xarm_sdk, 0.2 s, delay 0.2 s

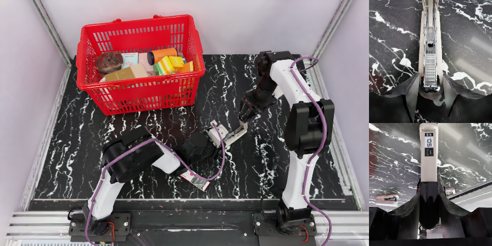R 351 -195 126, -12 18 -98, -82 -58 0, 28. L 292 -115 18, 56 -76 -35, -81 -59 0, 37. Camera -170 13 957, 51 1 -86, 0 -100 -1
right.set_servo_cartesian([351.5, -194.7, 125.6, -179.7, 12.7, -54.6])
right.set_gripper_position(255)
left.set_servo_cartesian([292.2, -115.2, 18.3, -179.6, -69.6, -54.1])
left.set_gripper_position(335)

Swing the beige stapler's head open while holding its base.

right.set_servo_cartesian([387.7, -248.6, 107.6, -180.5, 13.8, -54.2])
right.set_gripper_position(190)
left.set_servo_cartesian([292.3, -115.2, 18.3, -180.1, -69.6, -53.7])
left.set_gripper_position(0)
